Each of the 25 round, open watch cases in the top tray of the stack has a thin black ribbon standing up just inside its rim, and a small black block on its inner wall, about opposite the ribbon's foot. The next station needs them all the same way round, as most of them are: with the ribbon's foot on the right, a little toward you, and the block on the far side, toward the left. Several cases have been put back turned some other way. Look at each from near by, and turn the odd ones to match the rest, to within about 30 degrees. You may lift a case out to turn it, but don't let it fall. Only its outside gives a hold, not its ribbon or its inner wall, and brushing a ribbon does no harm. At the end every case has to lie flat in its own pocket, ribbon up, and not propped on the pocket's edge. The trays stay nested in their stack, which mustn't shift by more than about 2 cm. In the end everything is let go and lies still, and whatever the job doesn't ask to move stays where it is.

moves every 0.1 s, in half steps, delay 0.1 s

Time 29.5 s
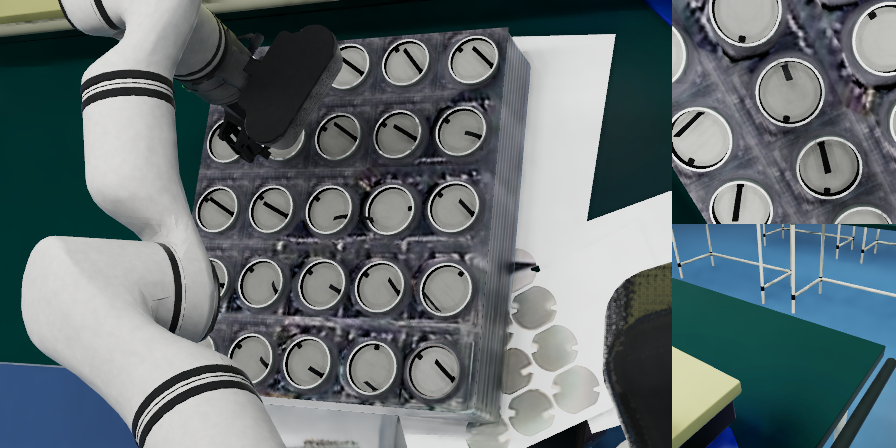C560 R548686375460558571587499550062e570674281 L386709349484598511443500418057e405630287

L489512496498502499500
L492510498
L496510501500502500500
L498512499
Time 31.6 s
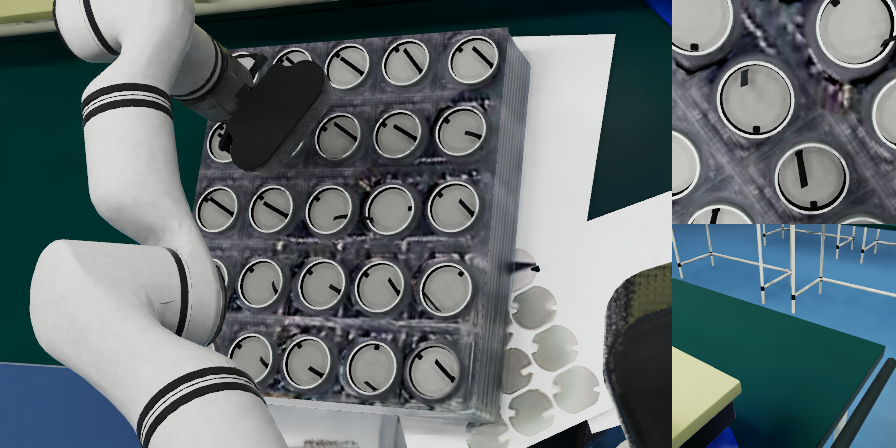C560 R548686375460558571587499550062e570674281 L384714349488598512427499432047e404632286

L501500498501552498493
L498498499500550500493
L499498502503550499490
L501500503503550499490
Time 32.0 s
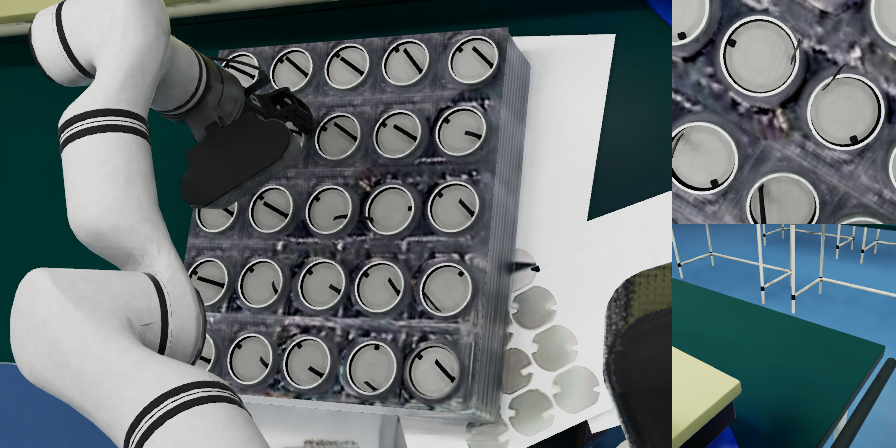C560 R548686375460558571587499550062e570674281 L385713348494599516406499467047e401632284

L499500502501550498504
L501498503501552498500
L503498503501550498490
L503500503501550498490
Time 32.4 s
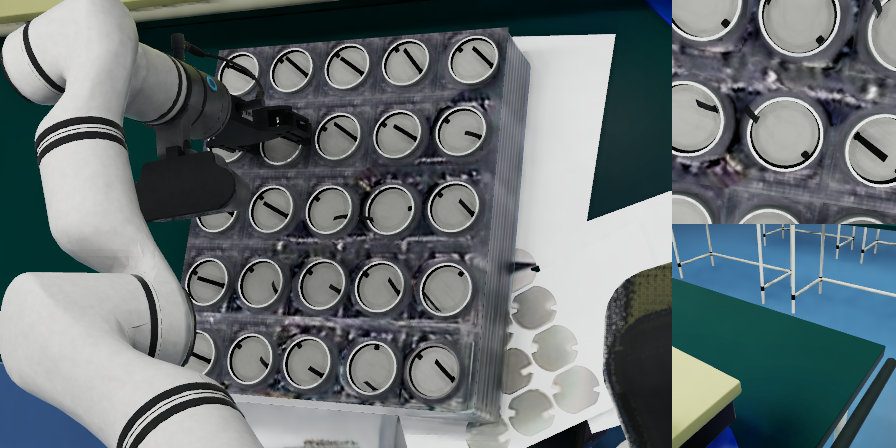C560 R548686375460558571587499550062e570674281 L384714347501599516400499507047e400631284

L504500506503528499504
L506500506
L505500504501500498490
L503500503
